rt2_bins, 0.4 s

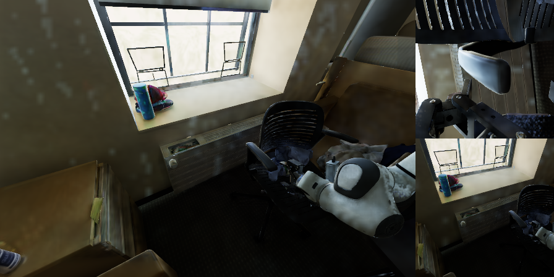R 442 466 249, 85 4 -53, -53 -1 -85, 89. Camera 113 873 783, 75 -14 -65, -17 -98 1

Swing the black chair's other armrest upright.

0 128 128 128 128 128 128 0
